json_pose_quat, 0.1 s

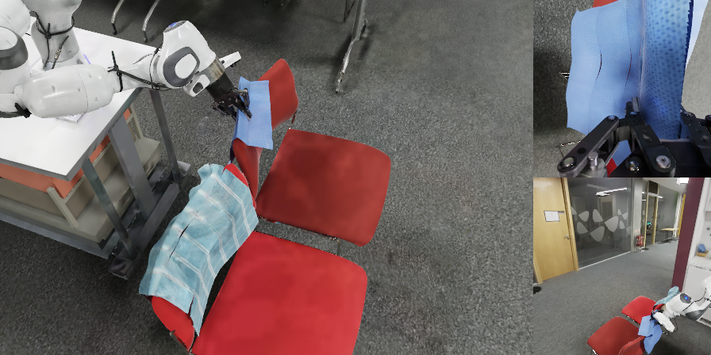R 544 83 748, 53 4 -85, 83 18 53, 33. Camera 938 -782 1705, -21 56 -80, 94 35 0
{"arm": {"position": [0.544, 0.083, 0.748], "rotation": [0.200, 0.613, 0.740, 0.192], "gripper": 0.033}}

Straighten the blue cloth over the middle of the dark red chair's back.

{"arm": {"position": [0.556, 0.086, 0.750], "rotation": [0.184, 0.616, 0.746, 0.173], "gripper": 0.046}}
